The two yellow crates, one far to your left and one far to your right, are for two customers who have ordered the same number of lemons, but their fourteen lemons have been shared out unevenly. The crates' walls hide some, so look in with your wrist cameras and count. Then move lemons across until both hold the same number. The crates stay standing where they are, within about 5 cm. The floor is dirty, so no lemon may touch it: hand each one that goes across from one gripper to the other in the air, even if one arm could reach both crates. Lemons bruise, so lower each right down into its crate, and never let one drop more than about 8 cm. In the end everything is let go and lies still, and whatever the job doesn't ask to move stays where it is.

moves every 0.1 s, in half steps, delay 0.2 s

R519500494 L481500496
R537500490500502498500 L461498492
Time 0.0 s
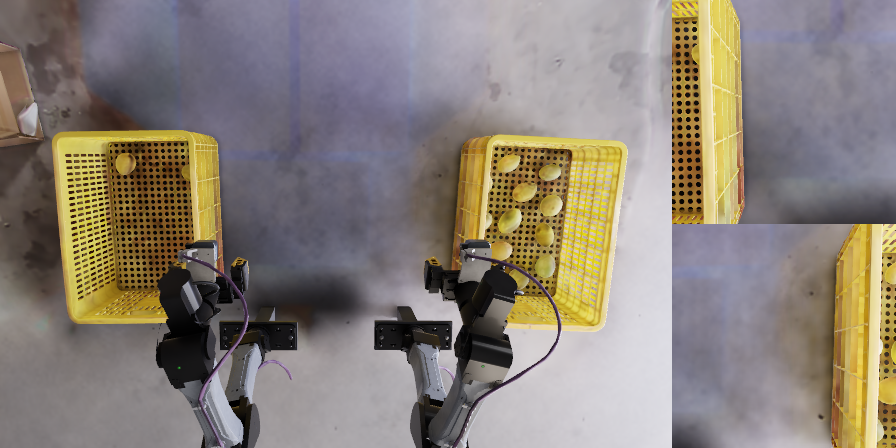C597 R560753205498589546600501502093 L434754202500589545600499502093

R562500482 L437498485500498500500
R569498479500500498500 L429498483
R572498474 L427496483500506500500
R568498475500494498500 L429492483502510500500
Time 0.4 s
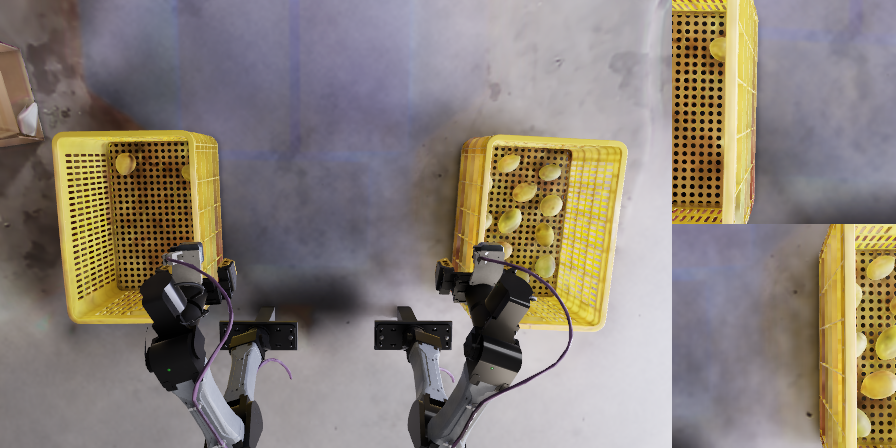C597 R570753203503588547600499496093 L424754200496589545600500509093

R564496474500492500500 L433486482504512499500
R562492476502490500500 L434486480506514499500
R562490476504490499500 L436486479506514499500
R562492476504490499500 L438490481506514499500
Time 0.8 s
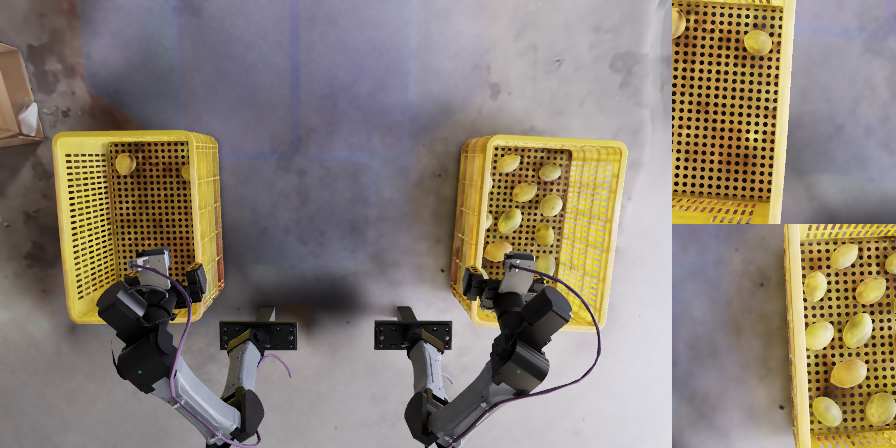C597 R585753199506589546600497493093 L408754197493589545599501512093

R556492477504490501500 L443490484508514500500
R535492484504490501500 L467490491508514498500
R526492488505490503500 L476488493508514498500
R518490490505490503500 L479486496508512498500
